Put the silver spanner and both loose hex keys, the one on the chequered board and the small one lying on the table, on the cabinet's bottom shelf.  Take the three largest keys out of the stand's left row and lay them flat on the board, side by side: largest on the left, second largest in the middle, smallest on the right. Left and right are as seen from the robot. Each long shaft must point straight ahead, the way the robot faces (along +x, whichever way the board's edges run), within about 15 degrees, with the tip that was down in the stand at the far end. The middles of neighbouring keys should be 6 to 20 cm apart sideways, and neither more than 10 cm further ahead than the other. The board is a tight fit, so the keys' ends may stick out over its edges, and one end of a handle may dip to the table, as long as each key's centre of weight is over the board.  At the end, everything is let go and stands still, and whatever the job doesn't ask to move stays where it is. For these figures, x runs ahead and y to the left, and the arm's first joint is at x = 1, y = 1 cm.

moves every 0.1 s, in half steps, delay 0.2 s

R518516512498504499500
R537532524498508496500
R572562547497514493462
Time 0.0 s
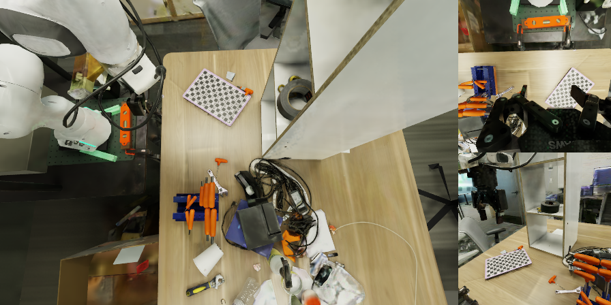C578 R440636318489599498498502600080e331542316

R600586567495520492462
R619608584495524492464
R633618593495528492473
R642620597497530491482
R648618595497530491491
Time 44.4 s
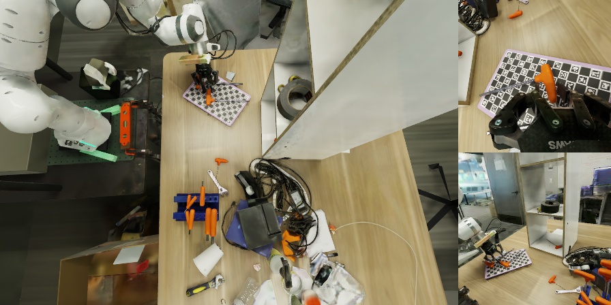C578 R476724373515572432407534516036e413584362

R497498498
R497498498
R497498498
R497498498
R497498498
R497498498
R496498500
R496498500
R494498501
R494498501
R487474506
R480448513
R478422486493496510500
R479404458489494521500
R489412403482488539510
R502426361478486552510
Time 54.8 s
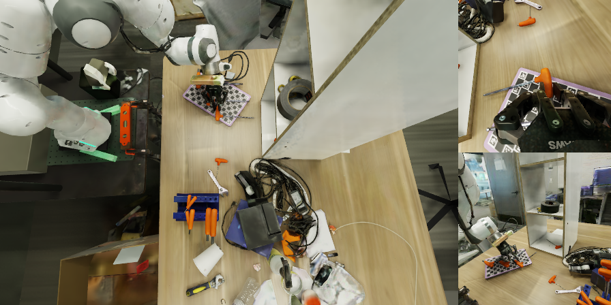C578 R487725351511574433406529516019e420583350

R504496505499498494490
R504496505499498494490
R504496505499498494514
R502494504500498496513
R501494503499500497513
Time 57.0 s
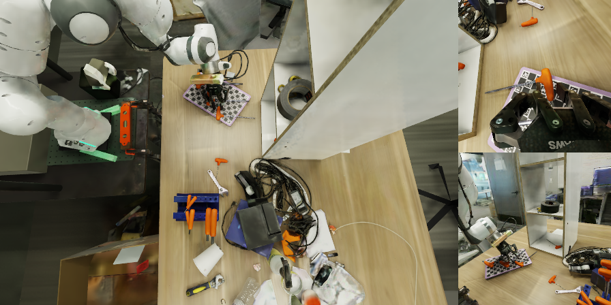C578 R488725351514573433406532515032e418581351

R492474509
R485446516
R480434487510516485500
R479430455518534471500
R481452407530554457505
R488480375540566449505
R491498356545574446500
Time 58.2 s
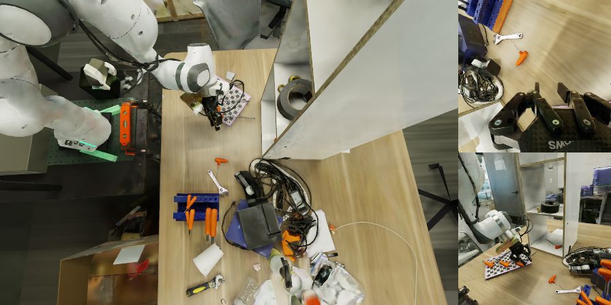C578 R485716318512584447458552574037e413566334

R505502370542588453500
R509502368540590457500
R510502366540592459500
R513502366541594462500
R516504365539596466500
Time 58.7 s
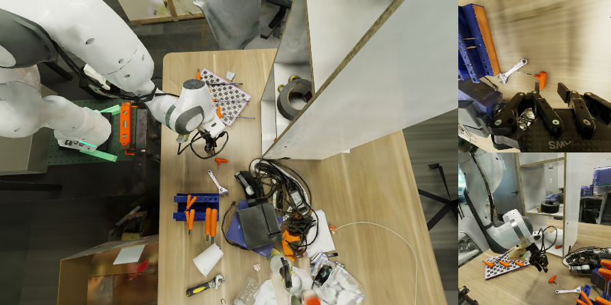C578 R484717292511592462521535591037e414564320

R517506363539596468500
R520524373536592473500
R526540379532586476500
R530558417524558482500
R534574455513532487500
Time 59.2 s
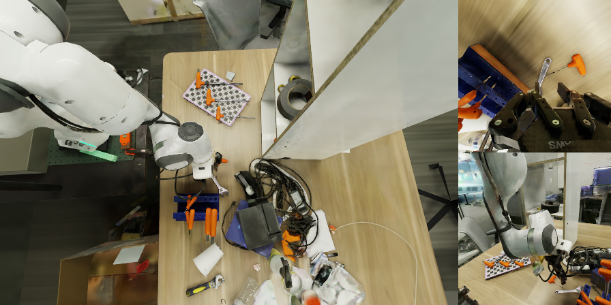C578 R482717269508597477571511570037e414565304

R534564484505514492500
R534548498504508493500
R535528497502504494500
R533514490500504493500
R530510486499502494500
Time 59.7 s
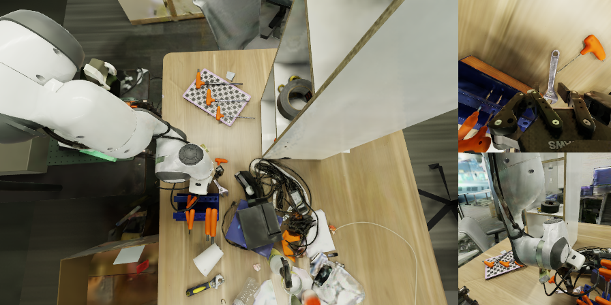C578 R482725262508598483583503556037e416571294

R526510486499502494500
R522510488
R514510490
R507508493
R502504497
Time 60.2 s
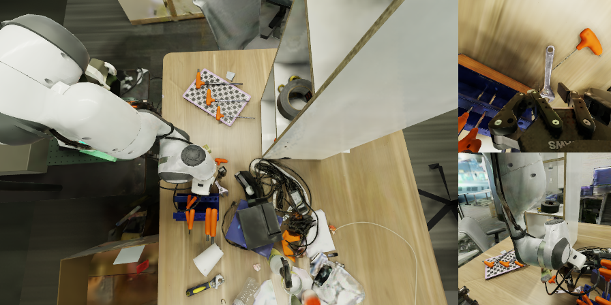C578 R486727261511598483584500554037e418572294

hold
R498496499
R497496501
R496496500
R496496500
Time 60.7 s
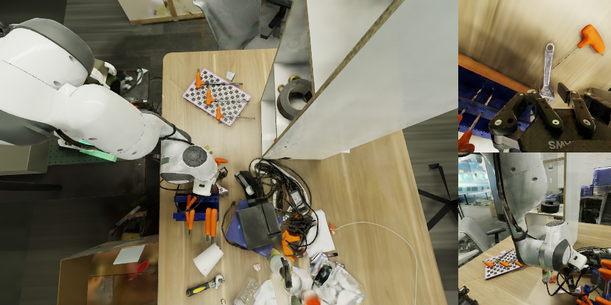C578 R486728261511598482583501555037e419574294

R497496501
R496496502
R496496502
R496496502
R499504502
R499512502
R499520502
R499528502
R502534501500498500500
R503538499
R507538497
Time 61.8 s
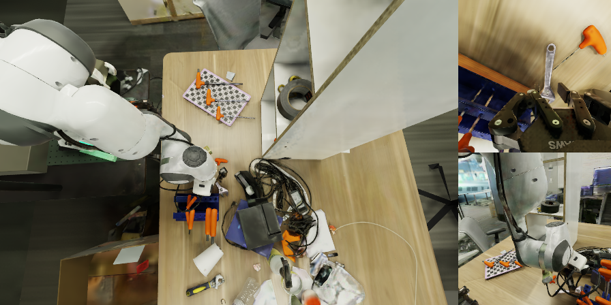C578 R486729261511598482583501555037e419575294

R509538497
R510530495
R510522495
R510516495
R509512497
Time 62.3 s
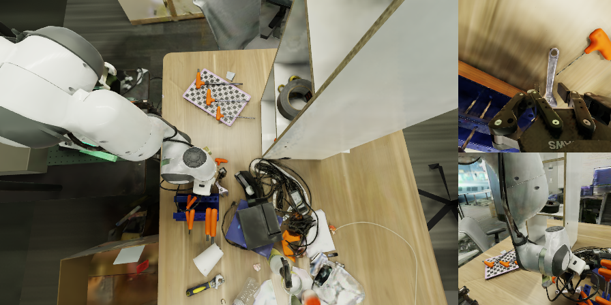C578 R485733261511598483583501556037e421577294

R509512497
R508512498
R507512497
R506510499
R504506498
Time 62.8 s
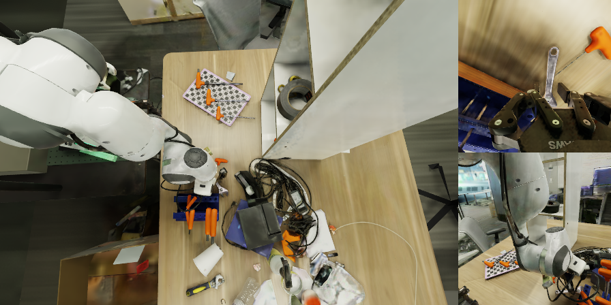C578 R486734261511598483583501556037e422579294

hold
hold
hold
hold
R497498501
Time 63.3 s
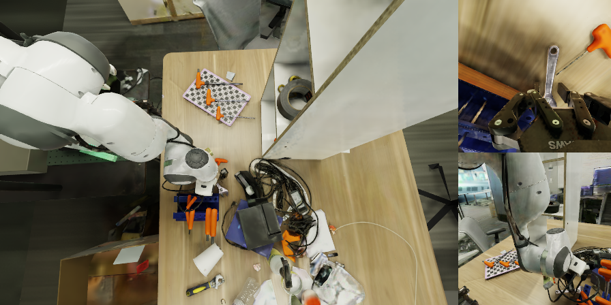C578 R487735261511598482583501556037e423580294

R497498501
R497498501
R497498501
R497498501
R496498502
R496498502500498500464
R496496502500498500464
R496496502500498500466
R496498502502500501475
R497468508502500501483
R499440513502500501486
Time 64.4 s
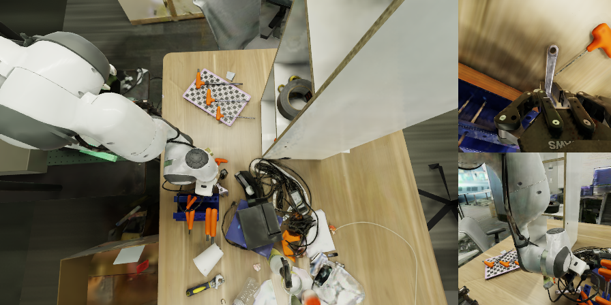C578 R487735261512598482583500556015e422579295

R493424555499524509486
R486418596497550515486
R492428645497566515490
R501440679497572512490
R528454685504552498490
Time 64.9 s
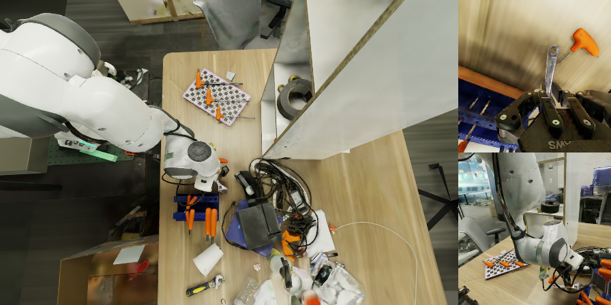C578 R488728267507598481589503545015e421574300

R550462673510534485490
R573468649514512471490
R590470637519500460490
R605472632521488452490
R612476636522480448490
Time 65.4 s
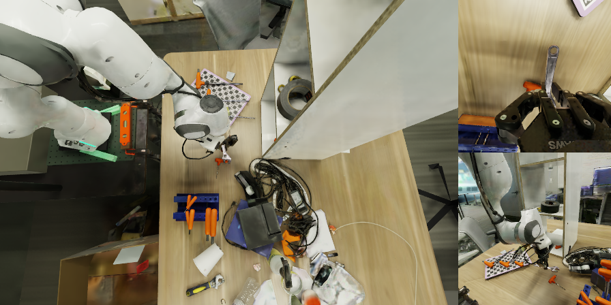C578 R499720305513598486596491525015e420570321

R619484641520474446490
R623490641519472445490
R636502628514472449490
R649510613511476453490
R659524579507482464490
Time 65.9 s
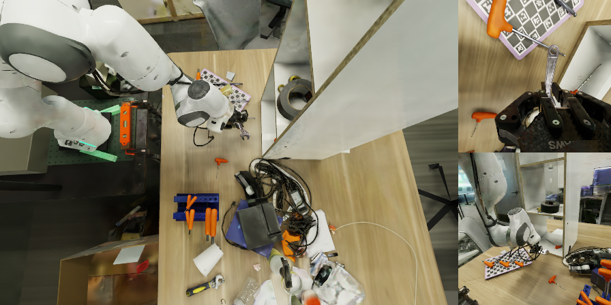C578 R518714331546589503582456535015e423576324

R663534553505488474490
R665542528503494485490
R665546514502496489490
R637556502
R611560498
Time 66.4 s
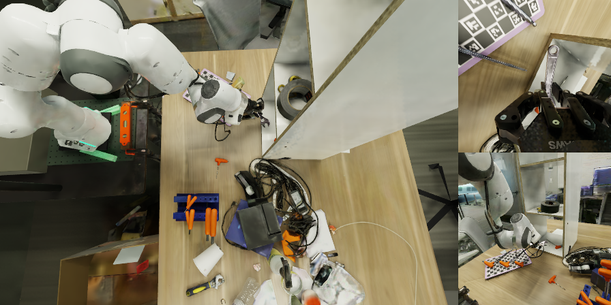C578 R542718342559581509572443540015e431592326

R575562498
R550560504
R533542504
R526526505
R522512502
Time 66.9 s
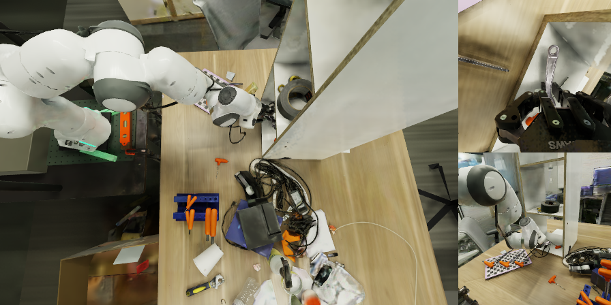C578 R553727341560579509571442540015e435606324

R521504501
R516502501
R513504501
R512506500501500503514
R507506500502500501514
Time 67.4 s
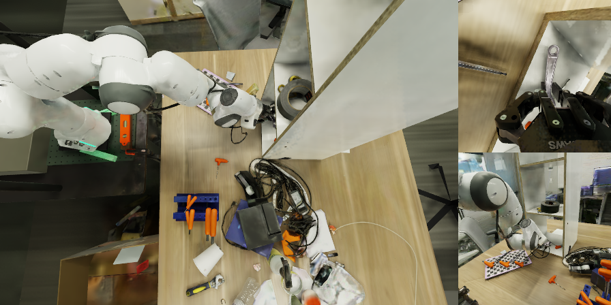C578 R555728342560579510570441540015e436609324

R504504500500500500514
R500504500500500500507
R496506502
R494504501
R496502502
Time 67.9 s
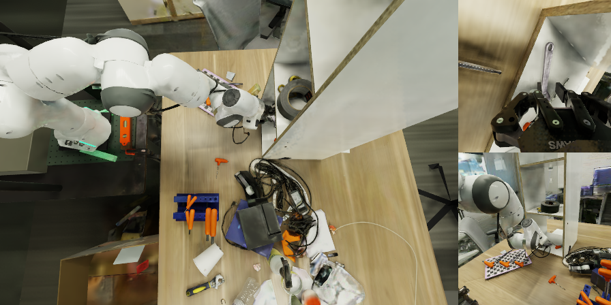C578 R557728342560579510571441540029e436610323

R496502502
R497502501
R497502501
R497502501
R497502501
R497502501
R497502501
R497502501
R497502501
R475478498
R456454495
R410436485495494504500
R372416470491490506500
R347422430478474519511
R331434396467458529511
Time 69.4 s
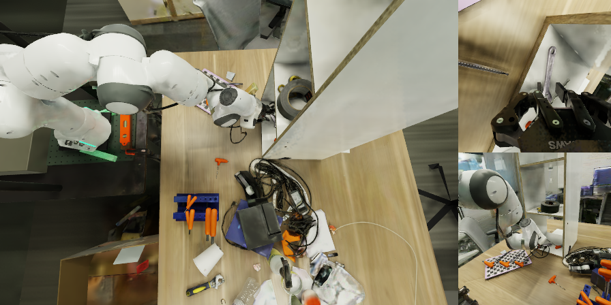C578 R552726342559580510570442541029e435605322

R330450364462444537509
R331462348460436543500
R338466348464430545500
R347470356468426546500
R354472365473422545500
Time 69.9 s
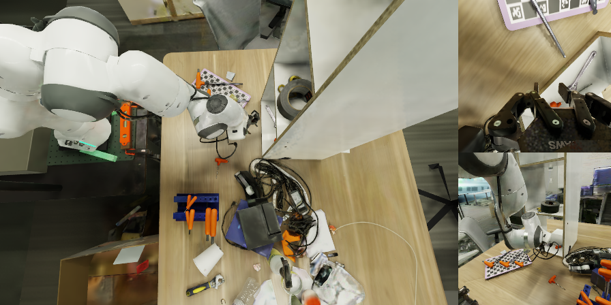C578 R526722322539592506564468570040e428585308

R359474371479420544500
R375494388486426541500
R389510400491432537500
R428528442495452523500
R465538477500470512500
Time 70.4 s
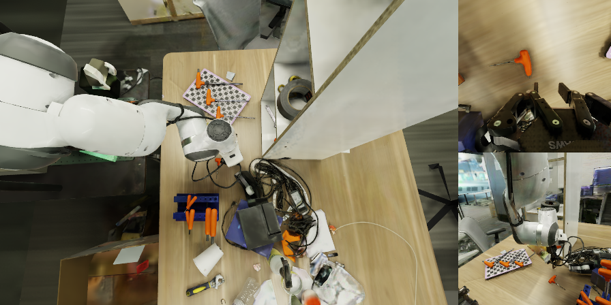C578 R499723291504600500526499597040e416576284

R490530505501484503500
R502518511503492499500
R512504503499494497500
R518494498500496496500
R519490496499496494500
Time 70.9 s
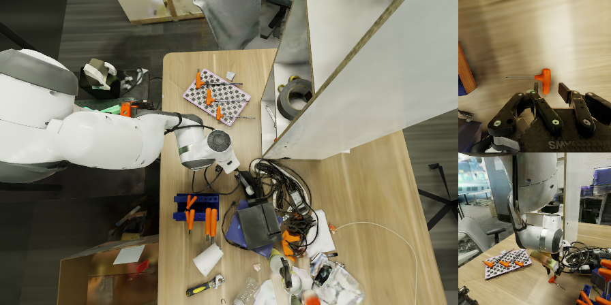C578 R492729289497600500515500599040e415578280

R519492496499496494500
R516492498
R510496499
R506496499
hold
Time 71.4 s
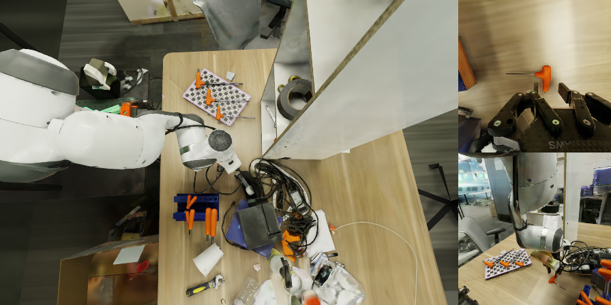C578 R494728289499600500514501599040e415578280

hold
hold
hold
R496498502
R496498502
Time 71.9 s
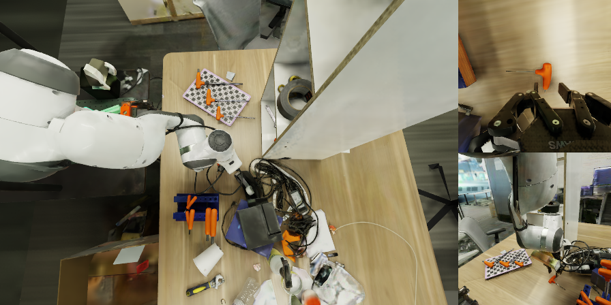C578 R494728289500600500513500599040e416579281

R496498502
R496498502
R496498502
R496506502
R496514502
R497522501
R499526502
R502532501
R503536502502502501500
R503538502
R509538501
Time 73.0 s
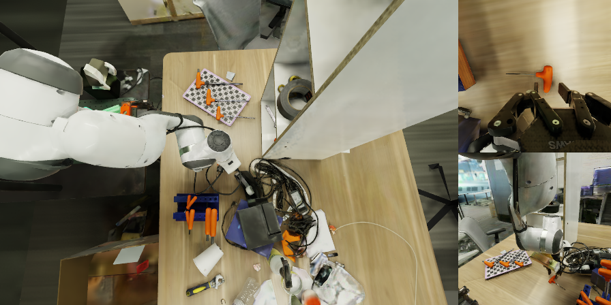C578 R493731288499600499513501599040e417579281

R512532500
R514524500
R516518498
R516516498
R516514498
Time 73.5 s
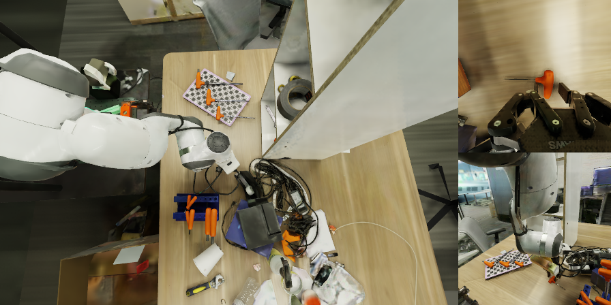C578 R492733289499600500513500599040e418581281

R514516500
R512514500
R507512500
R506506499
hold
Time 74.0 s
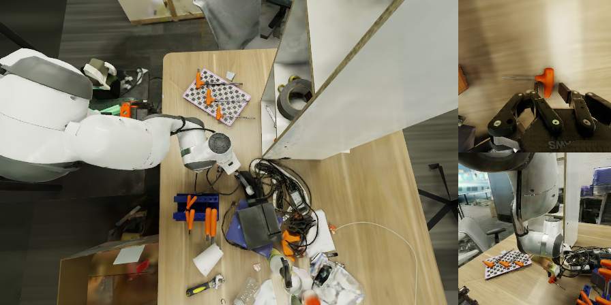C578 R494735289499600500513500599040e418583281

hold
R497496501
R496496500
R494496501
R494496501
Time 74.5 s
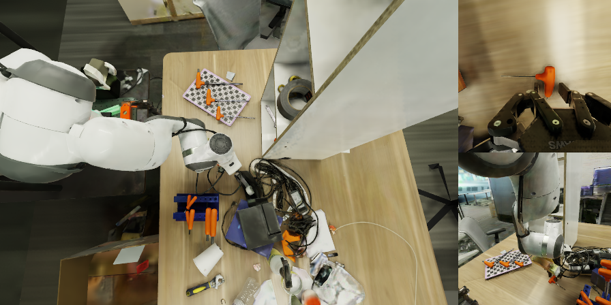C578 R495736288500600500514500599040e419584280

R494496501
R496496500
R496496500
R496496500
R496496500500502500460
R496496500500502500461
R496496500500500500463
R494498501500500500472
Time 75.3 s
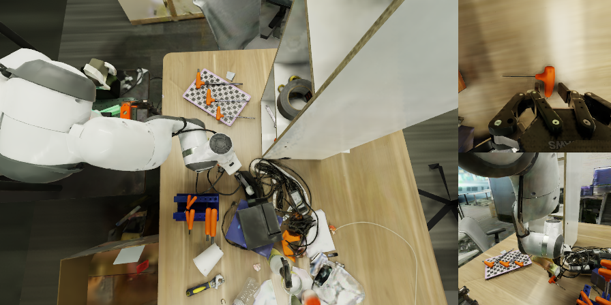C578 R495736289500600500514500599033e419584280

R494470501500500500480
R497444501500500500482
R525426531510506485482
R551420561518512471482
R582430594522514455490
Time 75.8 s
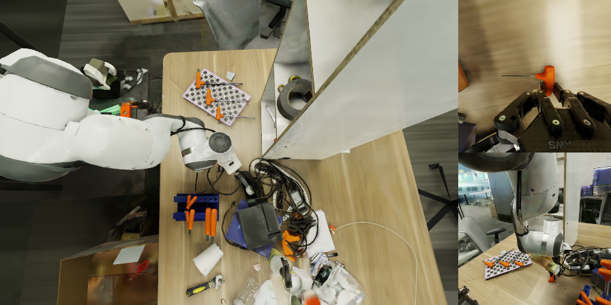C578 R496731289501600500514500599019e418582282

R601446613524512444490
R617458618512502441490
R630464612497492441490
R642466604481482445490
R657466596471478448490
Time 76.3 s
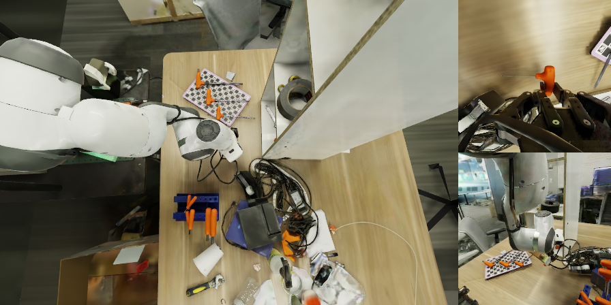C578 R513720307534594509515485598019e420579291

R665476576472480455490
R667496558476484463490
R658526528485490476490
R651548502491494485490
R622568484495496490490
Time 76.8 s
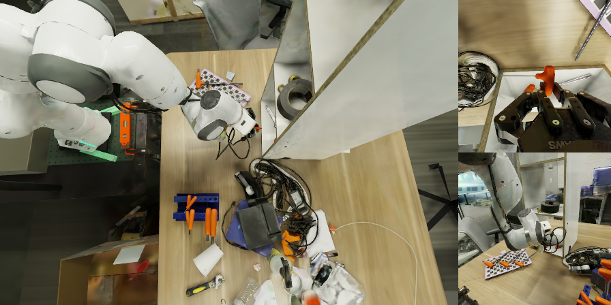C578 R538713324555584500503498600019e429585318

R596576481497496493490
R565576487498496496490
R542572494
R530552498
R523536501
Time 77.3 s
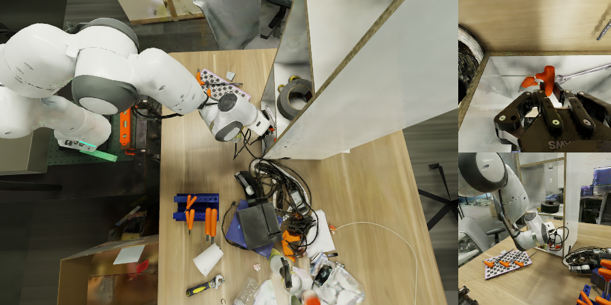C578 R551720322558582499503500600019e434597318

R520524499
R516520498
R514520497
R511520498
R507514497500498500514
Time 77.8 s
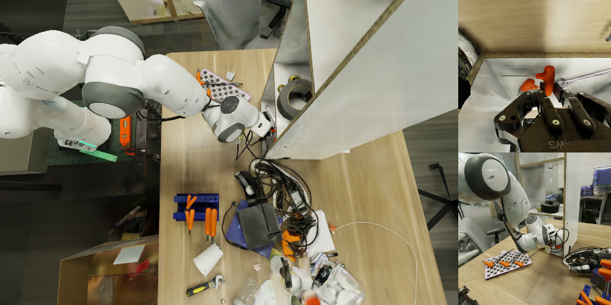C578 R553724322558581499502500600019e435602318

R504508498500498500514
R503502499500500500514
R499500502500500500507
hold
R496498502
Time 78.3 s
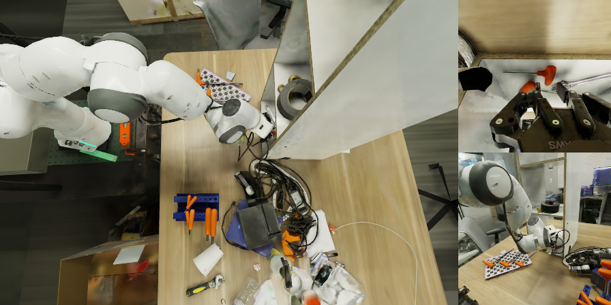C578 R554726322558581499501500600033e436605317

R496498502
R497498501
R497498501
R497498501
R497498501
R497498501
R497498501
R496498500
R497498498
R497498498
R497498498
R497498498
R496498500
R497498501
R497498501
R497496501
R498496499
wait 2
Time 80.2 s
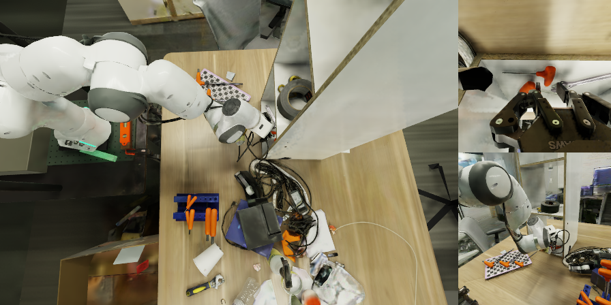C578 R554726322558581499501501600033e435605317

hold
hold
hold
R480476501
R461452501
R418422502
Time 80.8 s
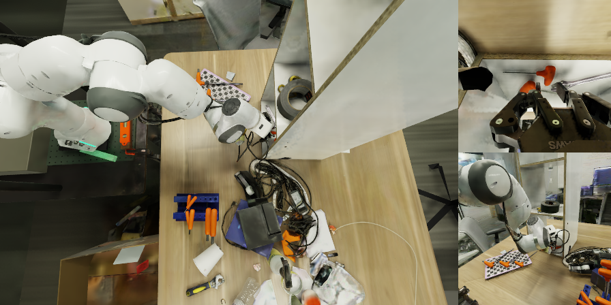C578 R554726322558581499501501600033e435603318

R380402501
R360400503
R355406504
R380428506502504504500
R410450506
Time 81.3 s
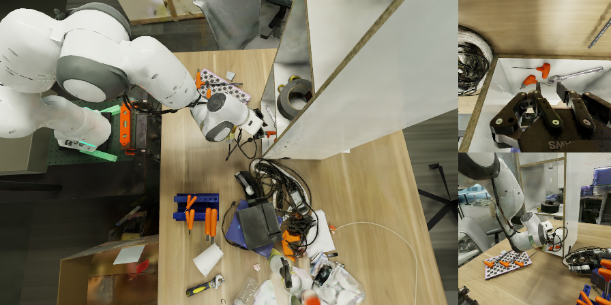C578 R541713321560580499500501600033e430589322

R446470506503502502540
R472486506502500501540
R492494505502500501540
R501496506501498498537
R507498507501498498529
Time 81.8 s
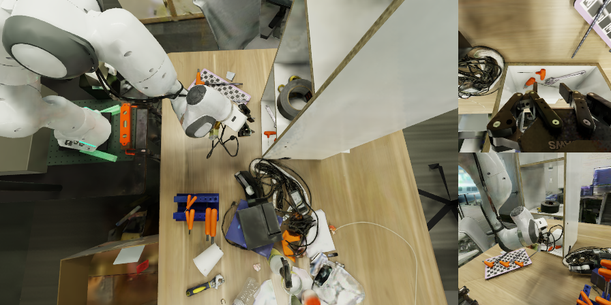C578 R527705321558582498502501600051e423576326

R507496507501498498521
R508498505501498498513
R508498505501498498505
R508498505
R507500504
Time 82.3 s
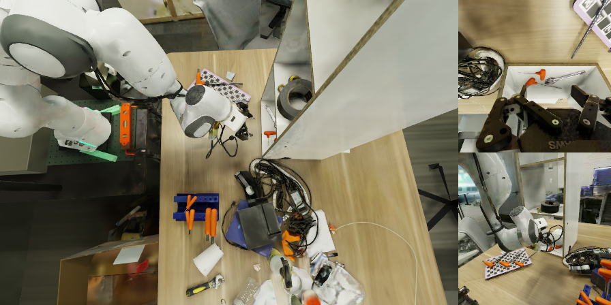C578 R527705322558581499502500600080e423575326

R506500502
R504500500
R504502498
R504502498
R501504498
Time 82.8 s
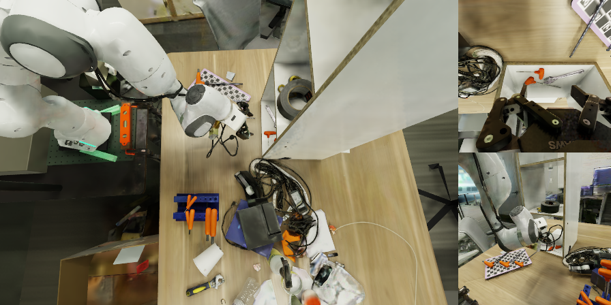C578 R527705322559581499501500600080e423575326

R501504498
R500504500
hold
hold
hold
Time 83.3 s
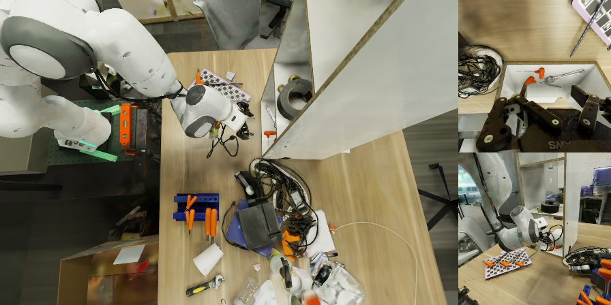C578 R528705322559581500501500600080e423575326

hold
hold
hold
hold
hold
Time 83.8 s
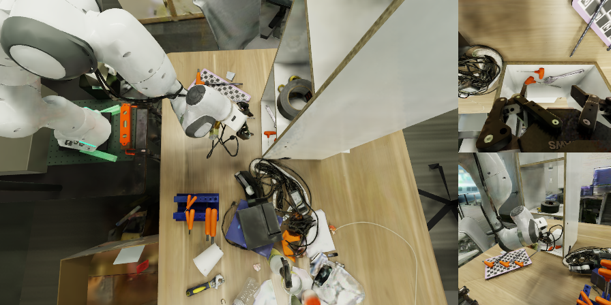C578 R528705322559581500501500600080e423575326

hold
hold
hold
hold
hold
